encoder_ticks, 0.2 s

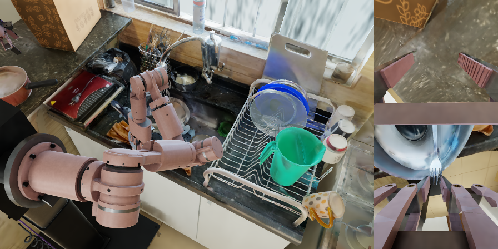R joints -49 73 67 -110 57 130 79, 268 -244 256, -11 3 -99, -24 -97 0, 21. L joints -128 -57 100 -141 -64 136 -29, 388 451 409, 31 1 -95, -63 -75 -21, 81. Camera -138 -661 1162, 53 29 -79, 48 -88 0
1486,2877,2805,796,2701,3532,2944,21,587,1403,3183,448,1321,3601,1717,81

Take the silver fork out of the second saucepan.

1501,2907,2764,668,2660,3586,3049,0,587,1403,3183,448,1321,3601,1717,81
